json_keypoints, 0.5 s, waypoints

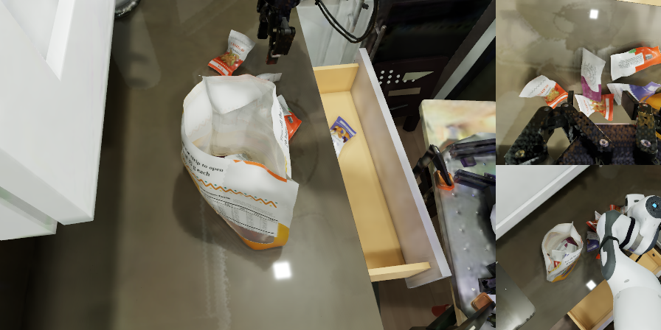R 532 -296 128, 15 6 -99, -29 96 1, 68. Camera 533 227 630, 3 -45 -89, -100 -7 0
{"arm": {"points": [513.8, -302.9, 246.1, 545.2, -338.4, 127.3, 519.3, -253.9, 128.1]}}

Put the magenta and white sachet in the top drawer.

{"arm": {"points": [526.7, -296.6, 154.3, 558.7, -331.0, 35.5, 533.3, -247.1, 36.7]}}
